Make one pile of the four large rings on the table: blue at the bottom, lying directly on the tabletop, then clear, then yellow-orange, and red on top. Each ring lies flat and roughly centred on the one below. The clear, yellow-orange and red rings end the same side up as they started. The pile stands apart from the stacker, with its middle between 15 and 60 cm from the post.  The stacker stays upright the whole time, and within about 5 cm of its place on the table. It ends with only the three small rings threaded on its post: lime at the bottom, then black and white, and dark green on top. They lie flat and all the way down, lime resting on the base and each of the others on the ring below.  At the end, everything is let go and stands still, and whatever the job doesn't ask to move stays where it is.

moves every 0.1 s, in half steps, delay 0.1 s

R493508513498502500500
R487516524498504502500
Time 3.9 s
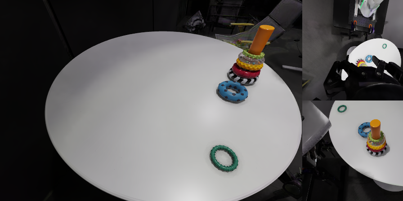C546 R636520342488596475415478453088e649427243

R475532536487520502500
R462544548479536504500
R457552553470552507500
R459558553462562507500
R464556550456566508500
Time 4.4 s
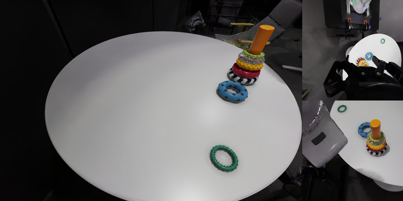C546 R629529346479592468408470474088e646429254

R467550547454570508500
R467546547452570507500
R467542545452570507500
R465540544451570509500
R465540544453570509500
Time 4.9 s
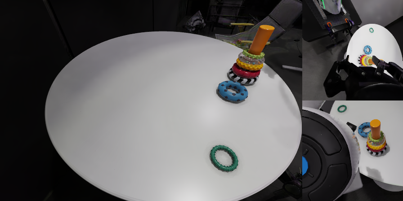C546 R622540352457580458410465524088e641435272

R465540544453570509500
R465540544453570509500
R466540542451570509500
R464540542451570509500
R464540542451570511500
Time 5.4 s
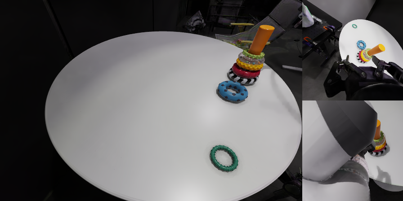C546 R615550359435566463433473569088e639442284

R463542544453570511500
R464544542455568512500
R464548540455566510500
R467548534464558507500
R470544529471548505500
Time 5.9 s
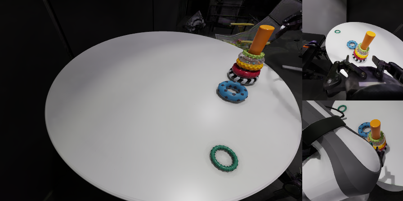C546 R608559366419553477468492594088e638448291

R476532518479532504500
R482522509485522501500
R489510506492514500500
R493502507496510501500
R495496507498508502500
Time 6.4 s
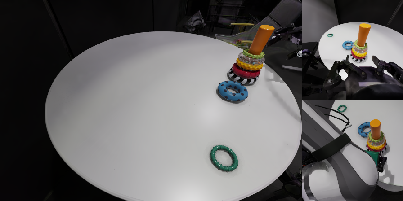C546 R605565366416551482479499598088e638450293

R497494507498508502500
R497496507498506502500
R497496507498506502500
R497496506
R497496504
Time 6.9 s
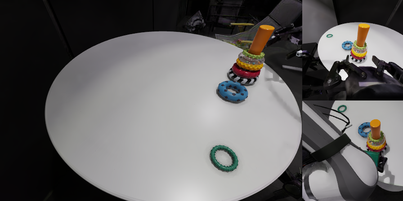C546 R605565367415550484481500598088e638450293

R500496500
R502496500
R502496498
R500496498
R498496498
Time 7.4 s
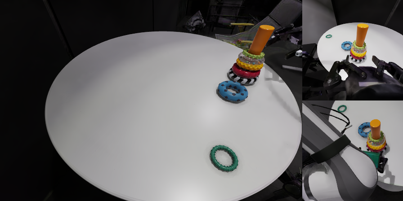C546 R605565368415550484482500598088e638450293

R498496498
R498496498
hold
hold
hold
hold
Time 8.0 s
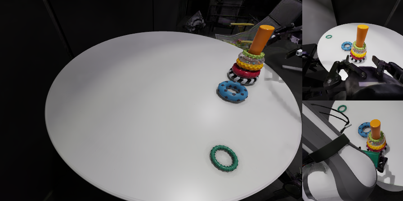C546 R605564367414549484482500598088e638449293

hold
R487502502
R475500501
R455500500
R440500497
R430500493
R427500490
R429500489
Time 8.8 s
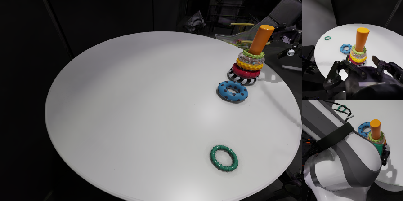C546 R595564367414549484482500598088e636449292

R431500487
R447500490
R461500493
R478500496
R490500498
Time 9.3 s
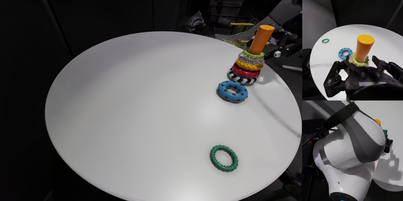C546 R585564365415549484481500598088e633448290

hold
hold
hold
hold
hold
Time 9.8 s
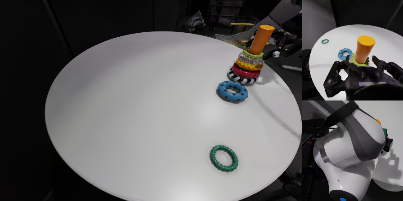C546 R584564365414549484482500598088e632447290

hold
hold
R504500501500500498460
R504500501500500500460
R502500500500500500460
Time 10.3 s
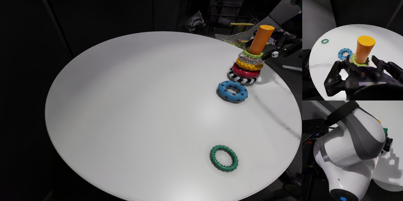C546 R584564365415550485482500598075e632447289

R500500500500500500470
R500500500500500500480
R500500500500500500480
R500500500500500500480
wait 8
R501488494
R505474487
R505444485
R505418485
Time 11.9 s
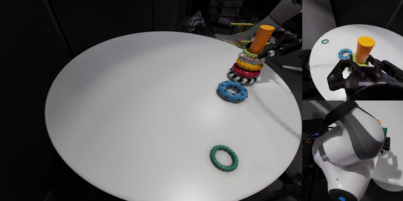C546 R584562365414550485483500599065e633445287

R503398486
R503388486
R503386486
R503388484
R506398489496494499490
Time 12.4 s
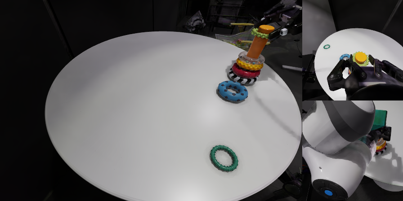C546 R584543366414550487485499599065e636439278

R509406496496494499490
R527434528496494499490
R546456560496494499490
R566506592496494499490
R578552613496492499490
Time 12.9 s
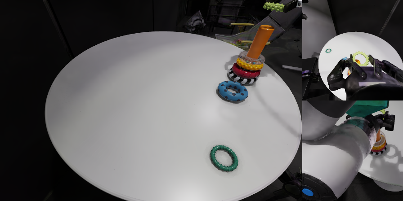C546 R588528371414550489486498599065e638438276

R580612605494490499490
R570656591494488499490
R550684567496488501490
R531690551499488504490
R516684534501488506490
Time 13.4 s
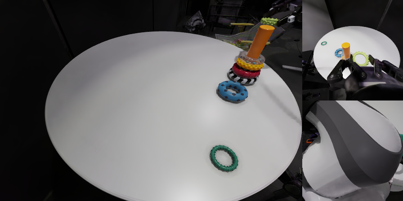C546 R601552384416552488487502599065e637450293

R507676526503488507490
R509654518503490507490
R512636512505492507490
R511606508505494505490
R511584506507496505490
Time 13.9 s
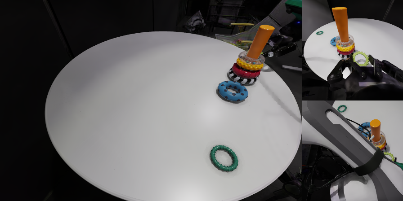C546 R603580384416552484484504599065e636465306

R508560501507496505490
R507544497507496505490
R504528501507496505490
R504518503507498507490
R501512506505498507490
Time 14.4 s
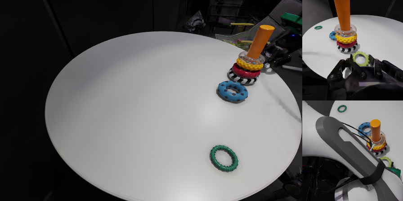C546 R604587382416552484483503598065e637470308

R501512506505498507490
R501512504505498505524
R501512504505498505524
R501512504505498505524
R503510507503498505514
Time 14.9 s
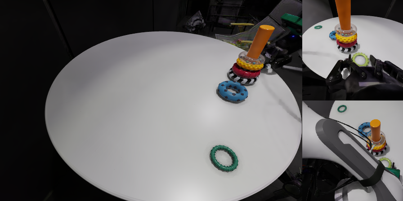C546 R604587382415551484483501598083e637471309

R501506506502498502505
R499502506
R497498504
R496496499
R498496498
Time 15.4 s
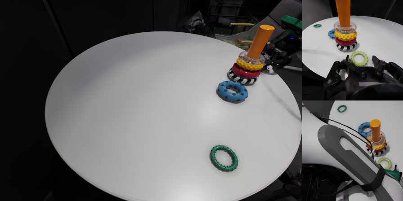C546 R604589383415550485482499598088e638472310

R501498496
R501498494
R501498494
R501498494
R501498494
R501498494
R501500496
R503500496
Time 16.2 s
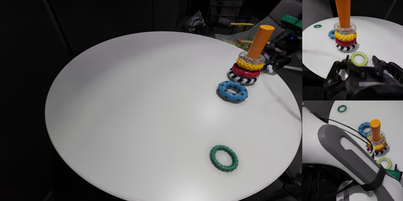C546 R604588383414549484482500598088e638472310

R503500496
R503500496
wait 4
R505490493
R512480488
R520454479499502496500
R528428473500506492500
R523406445501512482466
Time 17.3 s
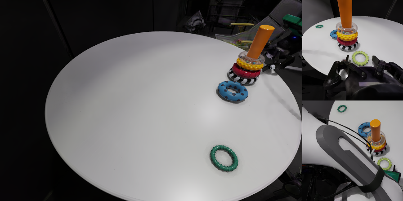C546 R607586382415551483482502598088e638468306

R513394419501516472466
R497406385502524458469
R480420358502530447479
R460442336503532442490
R450458324501534439500
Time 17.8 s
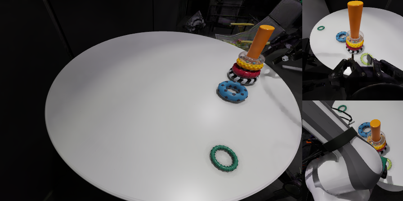C546 R608573368430571492495506600054e634447288

R433478327503534440500
R425490337503534440500
R408506364505530444500
R395516390506528448500
R394522427507522461500
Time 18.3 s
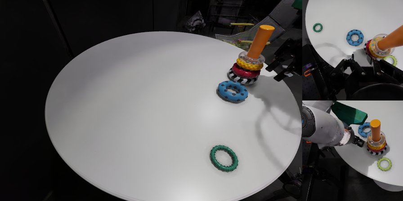C546 R591573340461592500517507598054e632432262

R397528454508518469500
R417526478508512481500
R434528496507510487500
R456522506507506493500
R469516512507504495500
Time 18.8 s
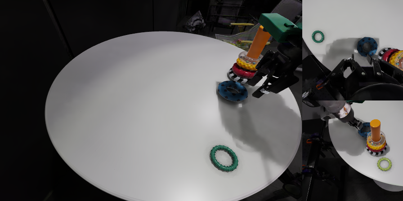C546 R574578330474596503525504597054e626432258

R481508517507502497500
R486502518508500500500
R488500518508500500500
R489498516508500500500
R489498516508500500500
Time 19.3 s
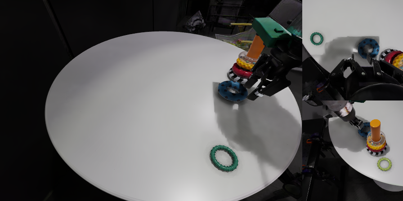C546 R573579330475597503526503597054e624433259

R489498516508500500500
R491500513
R494502509
R499502506
R501500504
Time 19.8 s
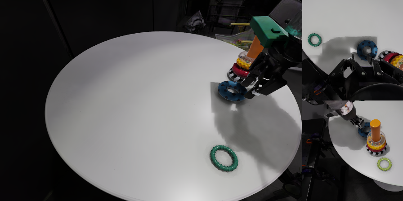C546 R571579332475597507525500597054e623433260

hold
hold
hold
hold
hold
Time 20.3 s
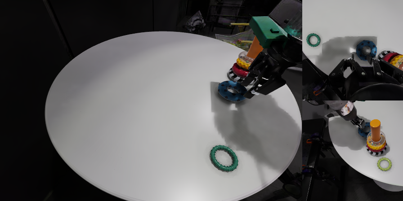C546 R572579333475597507526500597054e622433260

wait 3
R487504506
R473510515
R466528520
R464546520
R475556514
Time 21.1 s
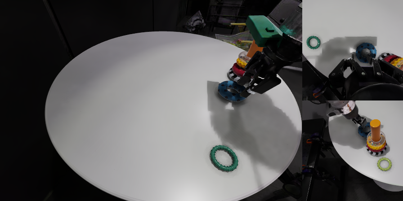C546 R568580334474596507527500596054e620435262

R488560510
R501552506
R510540502
R509524504
R505512505
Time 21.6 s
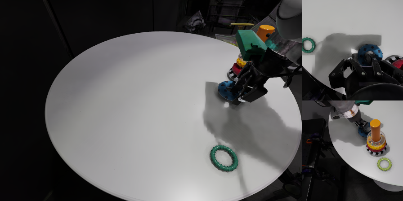C546 R567589333475597506528501596054e615438266

R503504507
R501502506
R501504504502496500460
R501504504500498500460
R502504502500498498460
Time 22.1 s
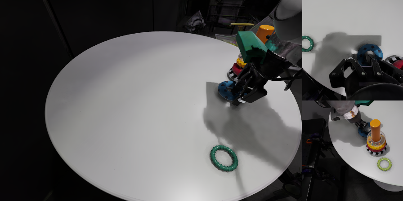C546 R567589334475597507526500597040e614439267

R502502502500500498460
R500502500500500500470
R502502498500500500470
R502502498500500500470
hold
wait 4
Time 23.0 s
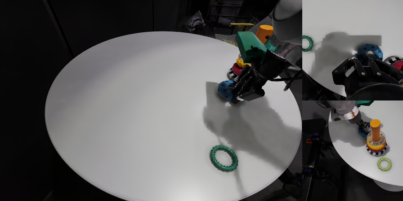C546 R567589334475596507526500597030e614439267

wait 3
R505488493
R510476490
R520448471500492498490
R529422455500486498490
R551404424498474500490
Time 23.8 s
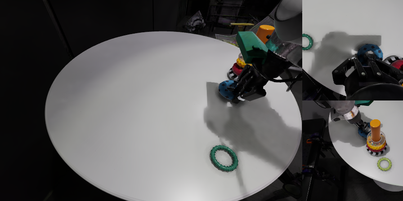C546 R569588334476597507522498598030e617437265

R567396393495462503490
R580424379493454505490
R587454376493448505490
R578496391495452505490
R566526409495456503490
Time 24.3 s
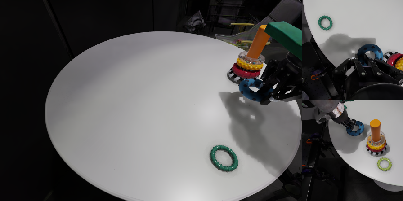C546 R582579319476597501495498600030e629430255

R544542431495470503490
R523546452495482503490
R513540466498490502490
R511536476500494500490
R505522485
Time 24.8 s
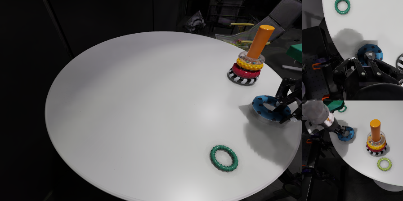C546 R589587310475597495483500599030e630430255

R500510492
R493500497
R490494498
R488494498500500502525
R488494498500500502525
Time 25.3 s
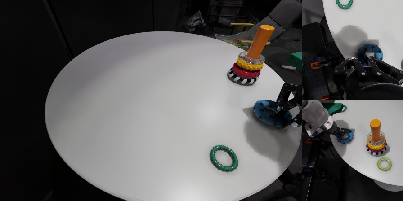C546 R590589309475597495482500598030e627431256

R490494500500500502525
R494494501500500502516
R498496502500502502506
R500496500
hold
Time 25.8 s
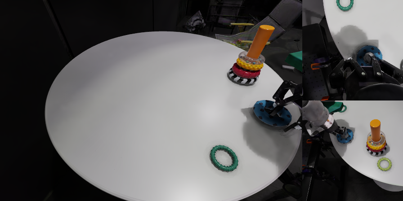C546 R589589309475597496482500598054e627431256

hold
hold
R498496498
hold
hold
hold
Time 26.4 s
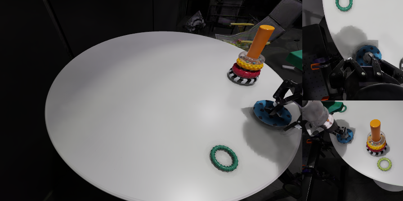C546 R589588309475597496482499598054e627431256

R501500496
R501502494
R501502494
R501502496
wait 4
R505488495
R510474490
R512446492
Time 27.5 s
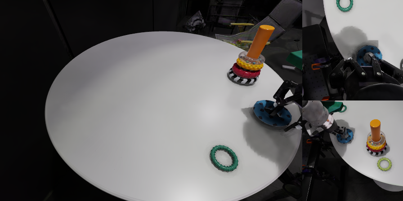C546 R589588308475597495482500598054e630430254

R509420494
R514400521499502516534
R522386547497502528534
R540390591493502546531
R554400624492500555521
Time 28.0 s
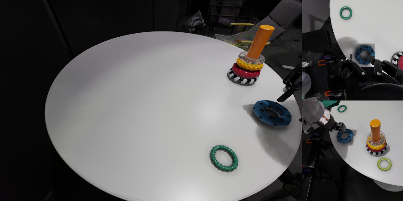C546 R591573312465593492483502599076e642428248

R559426660492498564511
R561452683494498566500
R552492699494498564500
R546530708491496557500
R528568695492492543500
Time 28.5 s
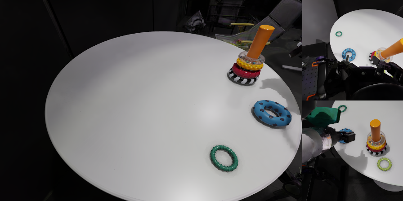C546 R600555340424564491487498599088e644432259

R512598675490488533500
R495614635488488518500
R481606608490488512500
R482580576493490507500
R488554553495492503500
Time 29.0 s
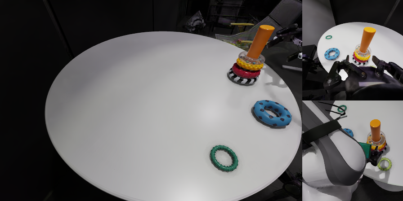C546 R600566364415551487484499599088e630447289

R496532534
R500520520
R502516513
R502518509
R503520507
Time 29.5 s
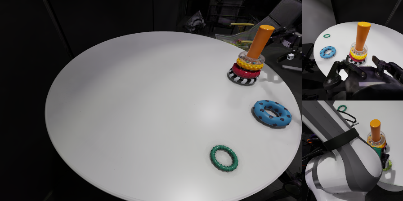C546 R600567367415550485482499598088e628453294

R501520504
R501520504
R502516502
R500510502
hold
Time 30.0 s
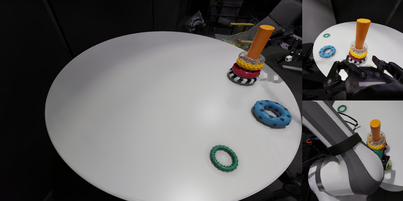C546 R600570368415550484482500598088e629454296

hold
R500494500
R500494498
R500496498
R501496496
R501496496
R501496496
R501496496
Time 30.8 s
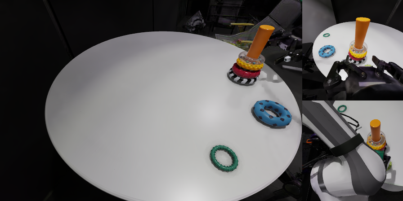C546 R600570368415550484482500598088e629455296

R501496496
R491496494
R481496492
R464498487
R448500484
R438502482
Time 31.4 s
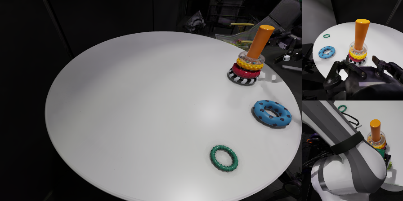C546 R597569368415549483481501598088e628454296

R436504486
R443506491503506496500
R451508493505506497500
R462508495505506497500
R472508497505508497500
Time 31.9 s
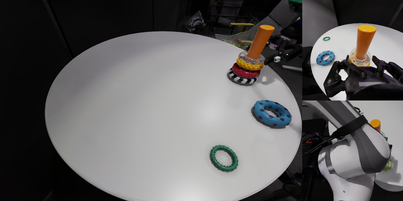C546 R587569365415549481479501598088e625453294

R482508501503508496500
R489508502503508496500
R493508503503506496500
R493508505505506497500
R493508505505506497470
